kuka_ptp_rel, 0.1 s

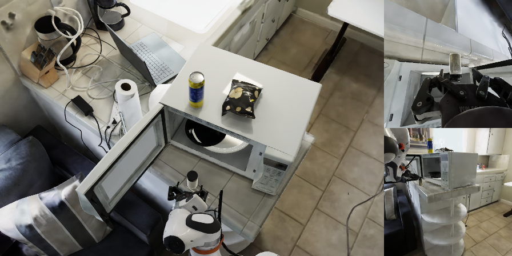R joints 106 -61 -88 -143 -132 125 92, 588 164 72, 81 7 -58, -9 100 -1, 87. Camera 79 33 1322, 52 13 -84, 24 -97 0

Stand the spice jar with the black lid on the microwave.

PTP_REL {A1 0.51, A2 -0.15, A3 -0.48, A4 0.55, A5 -0.24, A6 0.13, A7 -0.04}
